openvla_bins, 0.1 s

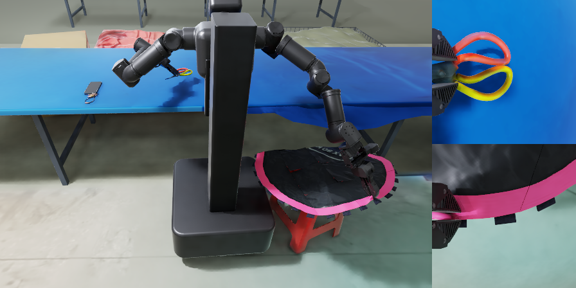R 731 235 1303, 48 85 24, 33 7 -94, 10. L -266 -469 1864, 44 31 84, 71 46 -54, 31. Camera 894, 3 -78 -62

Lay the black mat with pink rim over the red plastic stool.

126 131 125 123 133 128 0 128 128 128 128 128 128 0
